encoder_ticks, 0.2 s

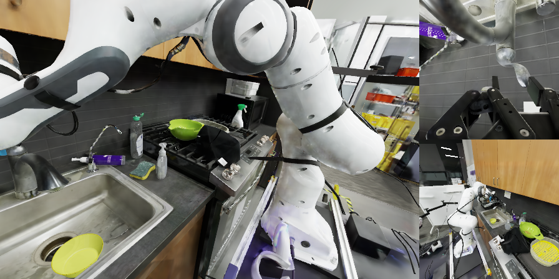R joints 47 43 -8 -73 -54 121 98, 702 416 391, 67 -40 -62, 49 87 -2, 44. Camera 64 504 607, 41 -83 -37, -86 -49 14
2586,2538,1962,1218,1438,3427,3167,44

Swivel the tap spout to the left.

2515,2374,1999,980,1492,3556,3096,44
